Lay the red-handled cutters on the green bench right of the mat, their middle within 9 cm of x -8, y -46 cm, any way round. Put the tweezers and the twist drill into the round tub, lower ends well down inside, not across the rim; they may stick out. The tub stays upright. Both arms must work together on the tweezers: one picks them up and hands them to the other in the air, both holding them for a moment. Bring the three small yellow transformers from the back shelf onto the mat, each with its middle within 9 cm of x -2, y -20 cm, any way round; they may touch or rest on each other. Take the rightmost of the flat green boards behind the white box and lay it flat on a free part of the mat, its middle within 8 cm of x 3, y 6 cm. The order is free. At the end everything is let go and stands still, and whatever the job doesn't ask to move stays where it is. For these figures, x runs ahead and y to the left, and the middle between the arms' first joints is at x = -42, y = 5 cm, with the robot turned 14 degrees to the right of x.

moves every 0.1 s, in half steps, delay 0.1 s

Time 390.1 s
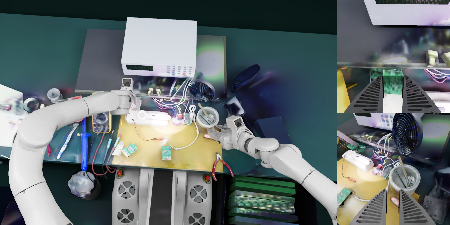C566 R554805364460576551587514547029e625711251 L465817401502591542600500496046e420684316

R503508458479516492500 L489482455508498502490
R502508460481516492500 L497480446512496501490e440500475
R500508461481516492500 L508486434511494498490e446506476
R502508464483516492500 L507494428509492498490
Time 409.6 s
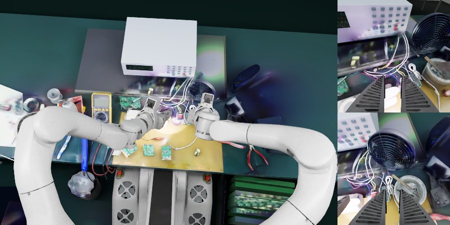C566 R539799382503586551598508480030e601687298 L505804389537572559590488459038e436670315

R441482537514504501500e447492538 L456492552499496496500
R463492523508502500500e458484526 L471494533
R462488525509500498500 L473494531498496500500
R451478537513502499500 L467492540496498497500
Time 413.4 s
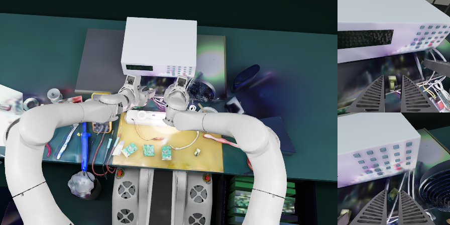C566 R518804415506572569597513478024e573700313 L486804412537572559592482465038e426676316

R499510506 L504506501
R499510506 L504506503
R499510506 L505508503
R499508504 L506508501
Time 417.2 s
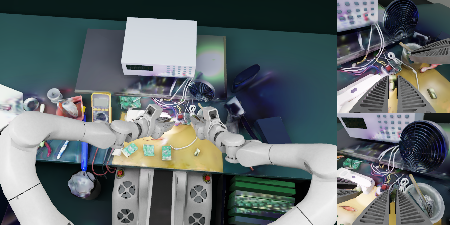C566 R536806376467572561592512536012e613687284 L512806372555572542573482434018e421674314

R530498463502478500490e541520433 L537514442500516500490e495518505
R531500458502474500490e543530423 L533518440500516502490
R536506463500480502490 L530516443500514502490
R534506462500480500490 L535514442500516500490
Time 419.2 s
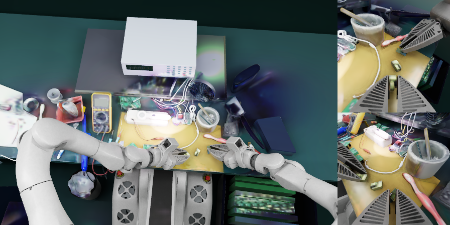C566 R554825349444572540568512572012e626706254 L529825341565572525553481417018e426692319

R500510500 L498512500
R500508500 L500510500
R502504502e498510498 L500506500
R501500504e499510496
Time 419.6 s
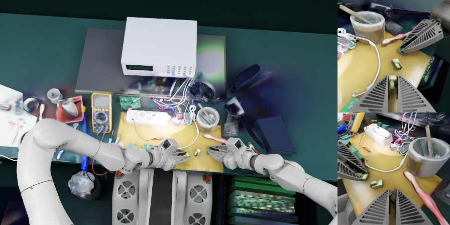C566 R554826349443572540567512573012e625706255 L529826341565572525553481417018e426693319

R503506495
R499504494
hold
hold
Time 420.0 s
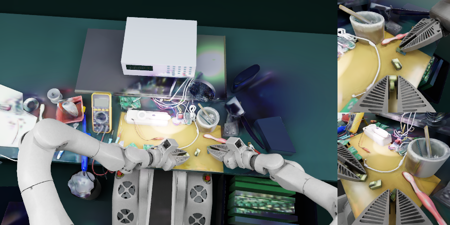C566 R554826349444572541568512573012e625707254 L529827341565572525553482417018e426694319

R500500498500498500517 L500502500500502500518
R500500500500498500517 L500500500500502500518
R502500502500500500516 L500500500500500500515
hold
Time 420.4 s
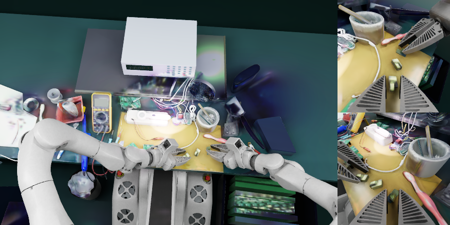C566 R554826349443572540567512573026e625707254 L529827341565572525552482417033e426693319

hold
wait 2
R497456504496500497500 L495458493
R492414507491500494500 L490416490
R489382522486500487500 L485390495
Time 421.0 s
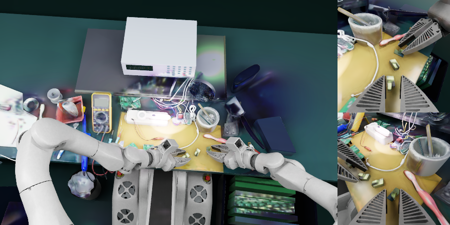C566 R554823347445574537567513573028e626706253 L529822339565572524552481416034e425690318

R491378525482500480500e496446538 L482388498e436420464
R494422517489498485500e497462534 L487430501e452456474
R500476502497498493500 L491474506
L495498503
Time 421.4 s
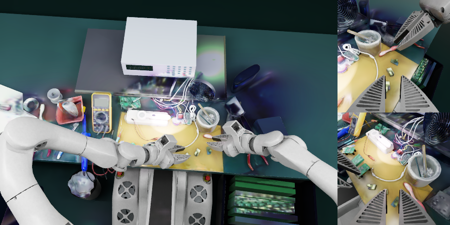C566 R553806350452582530568514572028e625699256 L526806338565572525552482416034e416678313

hold
hold
hold
hold
hold
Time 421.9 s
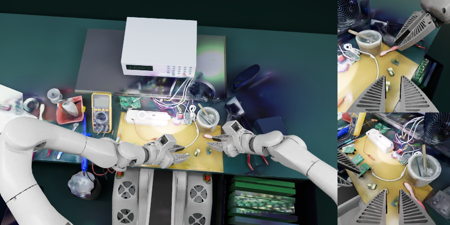C566 R552805350452582530568514572028e625699256 L526806339565572525552482417034e416678313

hold
hold
hold
hold
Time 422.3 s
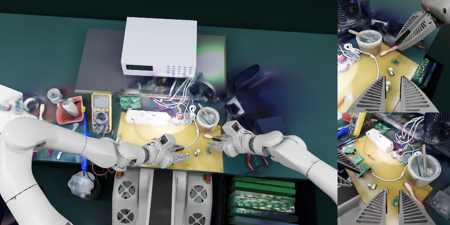C566 R552805350452582530568514572028e625699256 L526806339565572525552482417034e416678313

hold
hold
hold
hold
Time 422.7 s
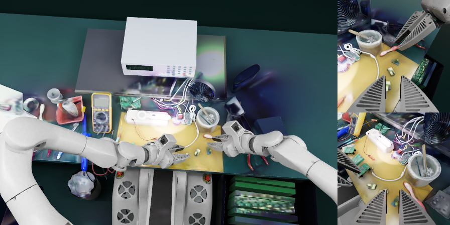C566 R553805350452582530568514572028e625699256 L526806339565572525552482417034e416678313

hold
hold
hold
hold
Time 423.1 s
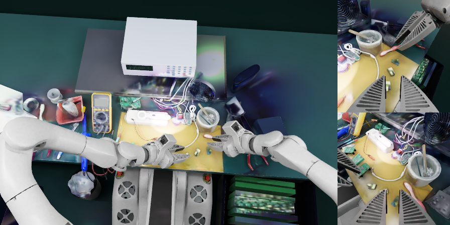C566 R553805350452582530568514572028e625699256 L526806339565572525552482417034e416678313

done
